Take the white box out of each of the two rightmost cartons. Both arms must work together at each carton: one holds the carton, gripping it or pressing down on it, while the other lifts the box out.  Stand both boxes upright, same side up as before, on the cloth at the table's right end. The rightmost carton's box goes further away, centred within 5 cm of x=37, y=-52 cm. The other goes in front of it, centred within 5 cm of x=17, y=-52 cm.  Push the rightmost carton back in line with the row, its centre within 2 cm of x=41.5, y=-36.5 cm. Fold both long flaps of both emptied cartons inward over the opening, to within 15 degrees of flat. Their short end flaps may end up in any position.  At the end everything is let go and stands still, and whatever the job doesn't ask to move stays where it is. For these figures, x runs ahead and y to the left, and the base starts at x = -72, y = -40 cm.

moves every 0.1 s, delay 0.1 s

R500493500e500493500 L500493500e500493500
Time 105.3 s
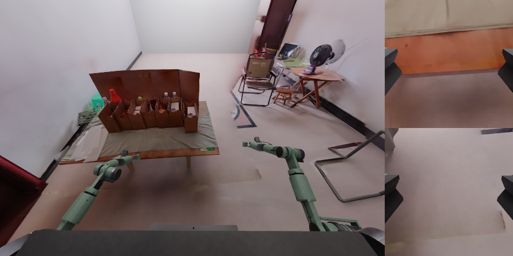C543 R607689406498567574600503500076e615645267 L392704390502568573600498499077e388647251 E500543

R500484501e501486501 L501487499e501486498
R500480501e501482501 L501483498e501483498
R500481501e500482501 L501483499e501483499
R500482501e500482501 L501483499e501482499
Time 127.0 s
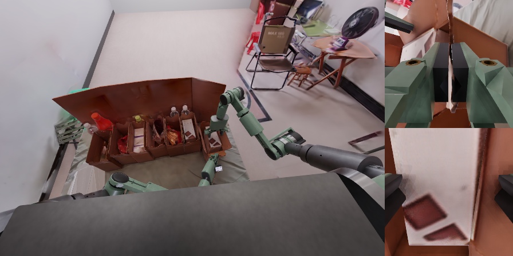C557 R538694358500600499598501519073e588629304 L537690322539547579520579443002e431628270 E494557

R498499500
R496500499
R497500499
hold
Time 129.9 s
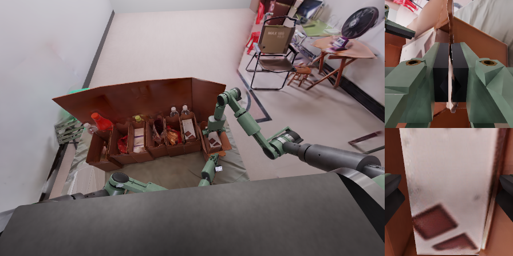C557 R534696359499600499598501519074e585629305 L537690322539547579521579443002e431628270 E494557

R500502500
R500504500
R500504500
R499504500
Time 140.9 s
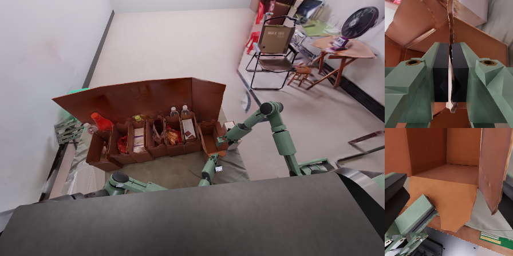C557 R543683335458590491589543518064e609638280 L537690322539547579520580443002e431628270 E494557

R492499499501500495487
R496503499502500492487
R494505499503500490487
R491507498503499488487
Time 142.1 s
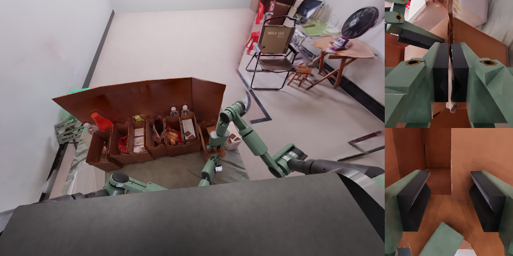C557 R534694332500600500598500521035e590637287 L537690322539547579520580443002e431628270 E494557

hold
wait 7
R500493500
R500487500
R500478501
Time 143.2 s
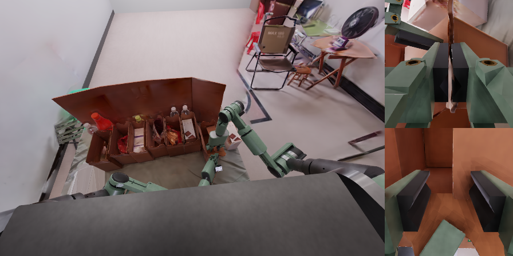C557 R534692332500600500598500521035e589636289 L537690322539547579520580443002e431628270 E494557

R500470501
R498475501500500501540
R496483500500500501540
R495490500500500500530
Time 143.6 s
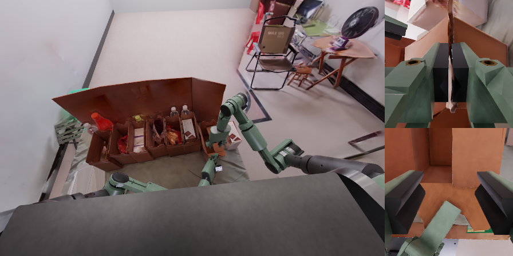C557 R533682333500600500598500521063e586635292 L537690322539547579520580443002e431628270 E494557

R494494501500500500511
R493496501e499496508
R493498501e499496508
R492499501
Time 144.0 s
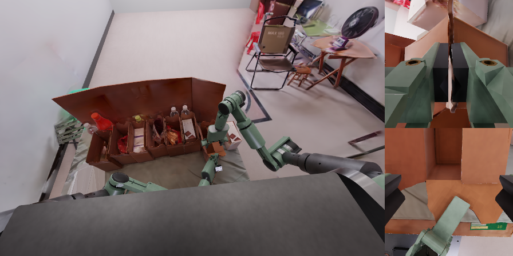C557 R530680332499600499598501521074e584634294 L537690322539547579520580443002e431628270 E494557

R491499500
R485501498
R479503496
R483508496
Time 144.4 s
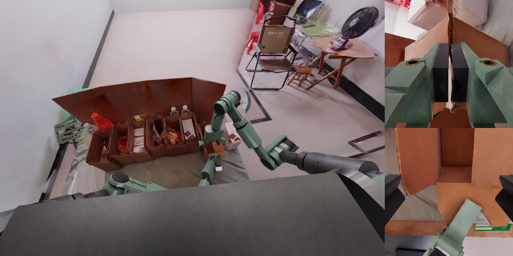C557 R524681332500600499598501521074e582633295 L537690322539547579520580443002e431628270 E494557

R490512498e501499502
R496518499e508501502
R500523500
R506514501
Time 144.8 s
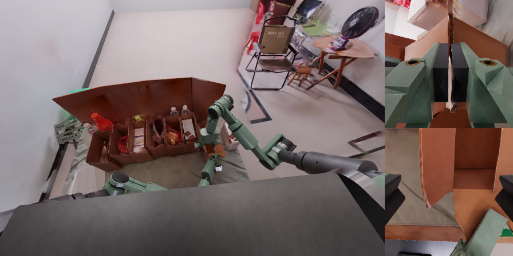C557 R521688331499600500598501521074e582633294 L537690322539547579520580443002e431628270 E494557

R511505502
R517499504
R521494504
R523495505
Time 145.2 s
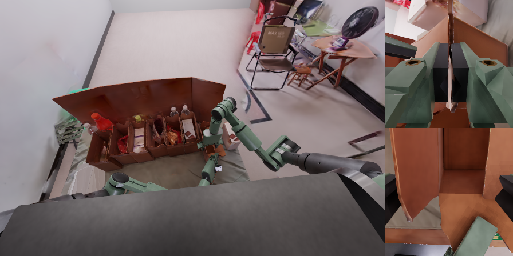C557 R527688333499600500598501521074e587634294 L537690322539547579520580443002e431628270 E494557

R524497505e521500505
R523503505e522501503
R523507505
R519513504
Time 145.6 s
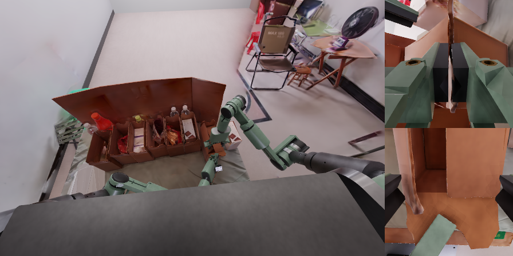C557 R537689335499600500598501521074e595635294 L537690322539547579520580443002e431628270 E494557

R515517504
R510516502
R505513500
R501507500
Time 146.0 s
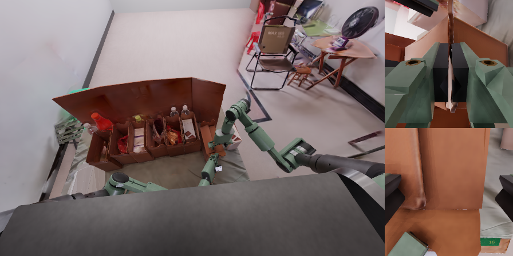C557 R541696336499600500598501521074e600636292 L537690322539547579520580443002e431628270 E494557

hold
hold
hold
hold
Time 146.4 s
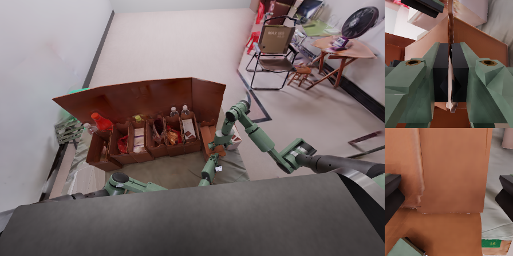C557 R541697336499600500598501521074e600636293 L537690322539547579520580443002e431628271 E494557

hold
R500493501
R500486502
R499473506 L499500505500501500497
R499463508 L498500510
R497457511 L497499513500502500497
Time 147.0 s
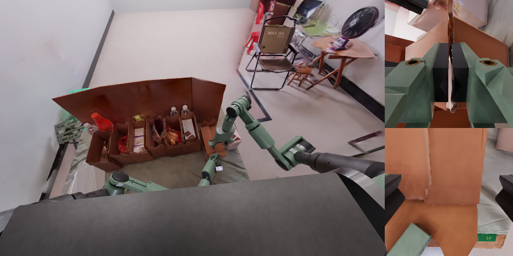C557 R541686338500600499598501521074e597634297 L538689323541547579520579443002e430627272 E494557

R494455512 L496499514500503500497
R484461515504500501500 L494500515
R476467518507501501500 L495499515500502500497
R465472523509501501500 L496499515500503500497
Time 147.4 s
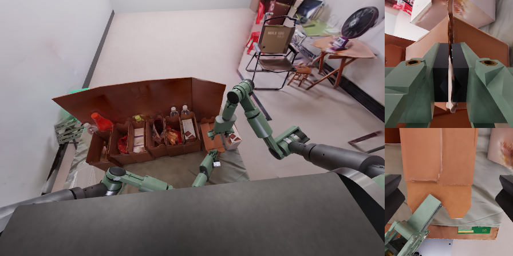C557 R536670344499600504598500520074e589628306 L536689329543547577518579442002e426627277 E494557

R455475527511501502500 L495499515500503500497
R450474528512501503500 L496499515
R448472530512500503500 L496500515501502500497
R448472530512500502500 L496500513
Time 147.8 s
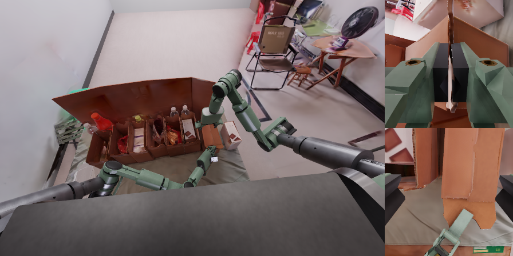C557 R515659356496598521598500519074e576622312 L534689335546547575516579441002e422625282 E494557

R449473530512501502500 L496499512500502500497
R457478525511501502500 L498499506
R464481520509501502500 L499500503
R475487513506500501500 L500500501500500500527
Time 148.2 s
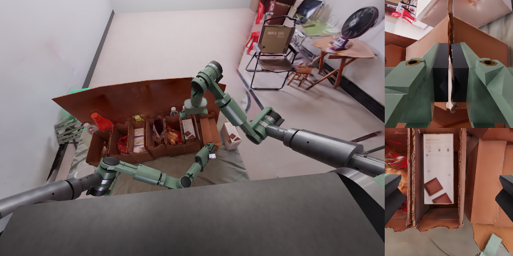C557 R498651366494593535598500518074e564615315 L532689339547546575515580441002e420625285 E494557

R485492508503500501500 L500499500500500500527
R493496504 L500499500500500500523
R498498501 L500500500500500500506
L497497496
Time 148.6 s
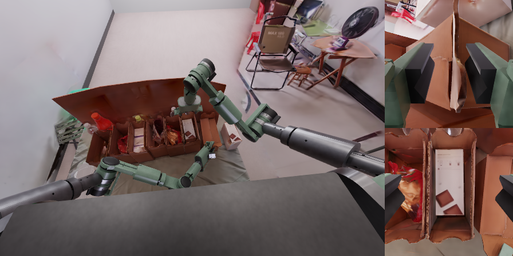C557 R493648369493592539598500518074e560612316 L532689339547546575515580441028e419625285 E494557

L494494492
L487490486
Re504497505 L482486480
Re504497506 L480488483497500500521
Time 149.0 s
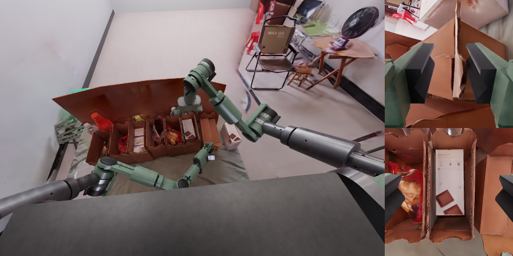C557 R492648369492592539598501517074e560612316 L529684333548546575515580441028e414626285 E494557

L478490490494499500521
L470491498489497500515
L463491502484496500500
L454490505480494501500
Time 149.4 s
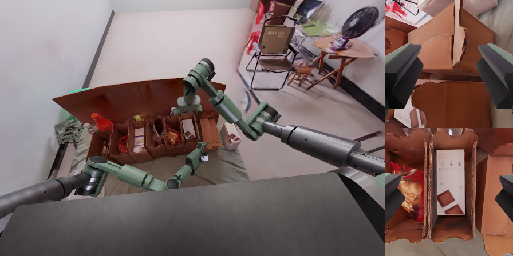C557 R492648369492592539598501517074e561611317 L516681330546558567517569429048e401625288 E494557

L448488506478494501500
L455490504481495500500
L462491505485495500500
L474494503489497501500
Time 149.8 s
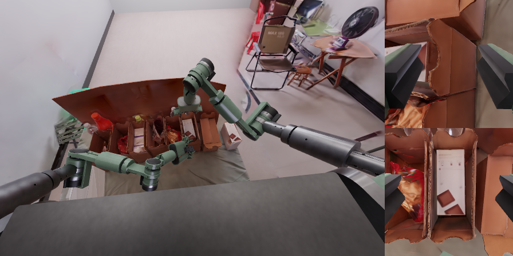C557 R492648369492592539598501517074e561611317 L497677331540576551523546414048e387621294 E494557

L484496502493498501500
L492498501497499500500
L498499501
hold
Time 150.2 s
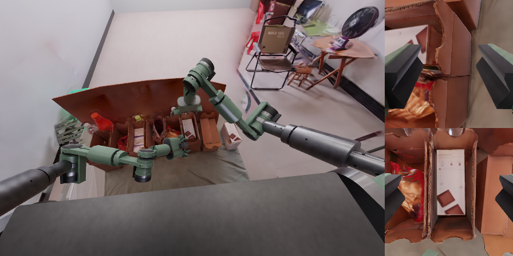C557 R492648369492592539598501517074e561611317 L493675332539579548524541412048e383618297 E494557

hold
hold
R500505501498500499493 L500500502497501500500
R500512502496500499493 L500501505495501499500
R500523503491499499487 L501504509493501498500
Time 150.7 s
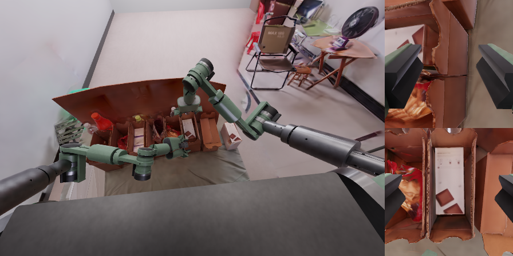C557 R492650369494593537599500517071e560611318 L493676332540580545523538411048e382618298 E494557

R500532504486499498487 L503508512491502498500
R500537506484500497487 L507513513495501499500
R500539506484500497487 L509518511
R500539506484500497487 L510521509
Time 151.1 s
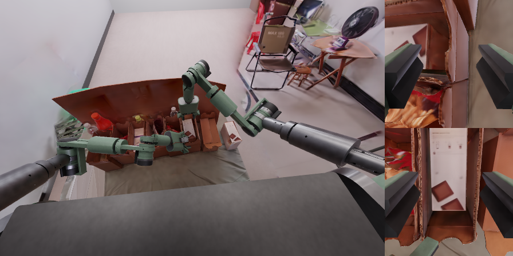C557 R493667372497599514598500518049e557605321 L495681339542583538523531408048e382614301 E494557

R499539505483500497487 L511520509
R499535504491500499487 L507512504502500501475
R499531502498500500492 L504506500505500501475
R502526500 L502503498511500502483e507515482
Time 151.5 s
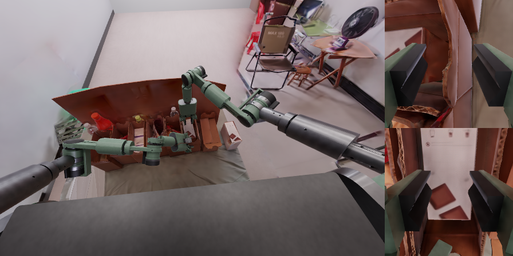C557 R493682373500600500598500518029e553598324 L498687341542581541522534409021e386617299 E494557

R504518500 L501502496515500504500
R512509501 L501502494516500504490
R519503502 L501503494516500504488
R523501504 L501503495516500504491
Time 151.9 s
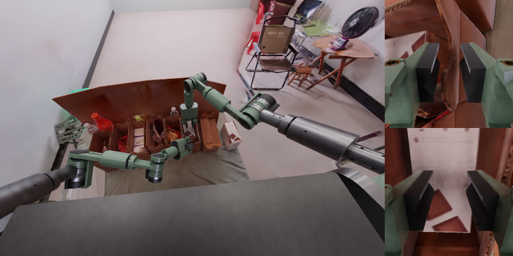C557 R497687374499600500598501519029e556601324 L499688340537572559520556420008e390624291 E494557

R524501504 L501503495516500504500
R521501503 L501503496516500504500
R516500502 L501503495516500504500
R502502500500500500540 L502501496512501503500
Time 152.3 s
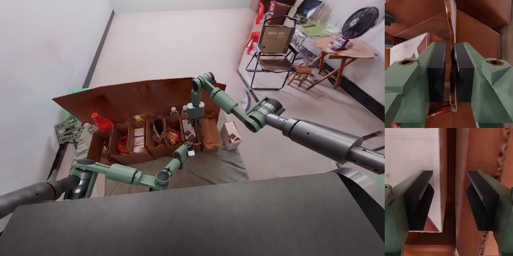C557 R505687375499600500598501519029e561606324 L499689338533557575516575436008e395628283 E494557

R491505498500500500540 L501501498507501502500
R484506497500500500535 L500500500503500501492e502503492
R481506498501500500516 L500500499501500500492e500502494
R480508497500500500506
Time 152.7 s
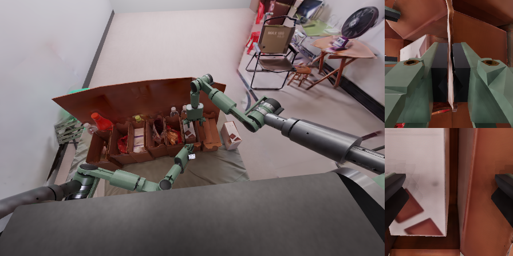C557 R500690374500600500598500518073e558603323 L499690337532553579514579441003e397630280 E494557

R480507497
R480506497
R480507497
R483506498
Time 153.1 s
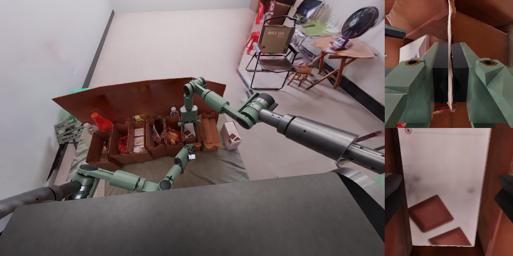C557 R492694373500600499598500518073e550597323 L499690337532553579515579441002e396630280 E494557

R486504498
R491501499
R496499500
R504499501
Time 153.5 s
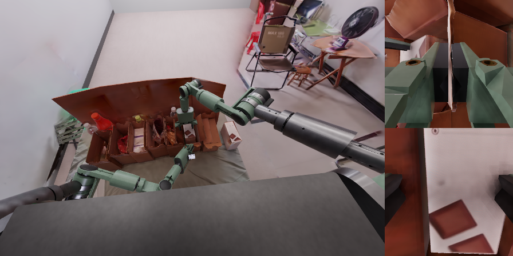C557 R488695372500600499598501518073e546593323 L499690337532553579514580441002e396630280 E494557

R510500501
R512501501
R512501501
R507500501
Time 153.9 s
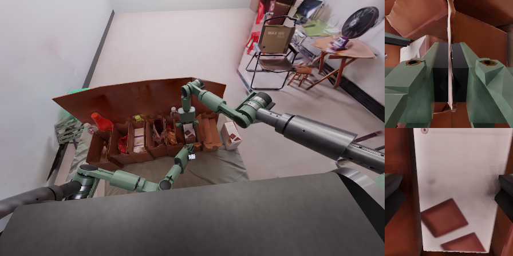C557 R492695373499600499598501518073e548596322 L499690337532553579514580441002e396630280 E494557

R502500500
hold
hold
R501502502500501500500
R502503505501503500500
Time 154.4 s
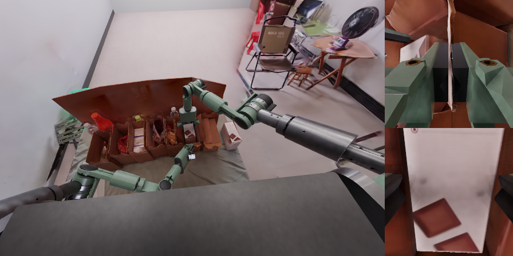C557 R493696373500600499598501518073e550597322 L499690337532553579514580441002e396630280 E494557

R501502503
hold
R500502500
R500504499
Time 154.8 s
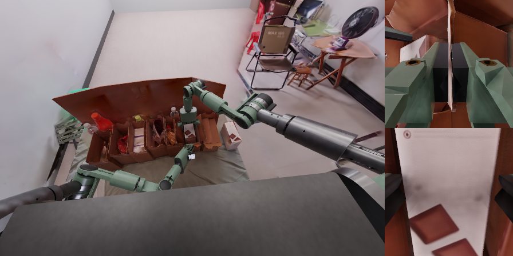C557 R493697374499600500599501516073e549597323 L499690337532553579514580441002e396630280 E494557

R500505500
R500506500
R500503500
hold
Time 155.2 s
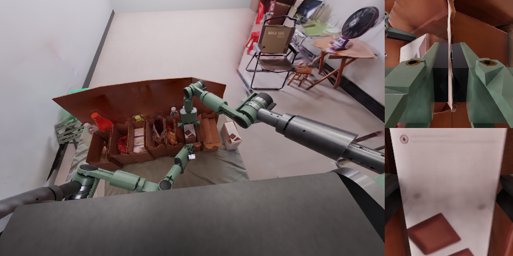C557 R493698374499600500599501515074e549597323 L499690337532553579514580441002e396630280 E494557

R501499500499500501500
R502499500499500502500
R503500500500500503500
R504500500500500503500
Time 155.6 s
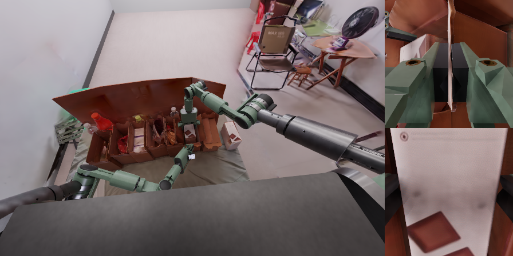C557 R493698374497600500599503516074e550598323 L499690337532553579514580441002e396630280 E494557

R503502500499500502496
R501504500
R500504500
R500504500
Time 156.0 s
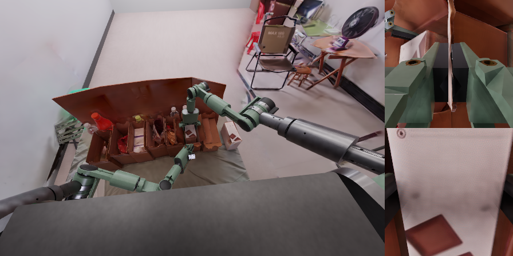C557 R494700374495600499599505516071e553601322 L499690337532553579514580441002e396630280 E494557

R501502500500500500493
R501500501500500500493
R500500501500500500487
R500500500500500500487
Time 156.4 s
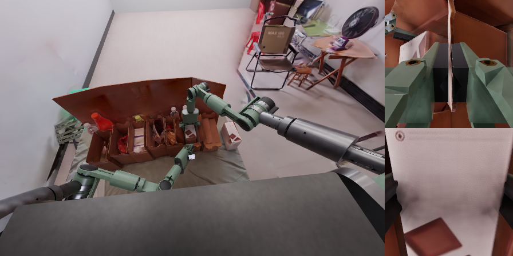C557 R493700374495600499599505516065e553601322 L499690337532553579514580441002e396630280 E494557

R500499500500500500487
R501499500500500500493
R501500500500500500493
R501500500500500500493
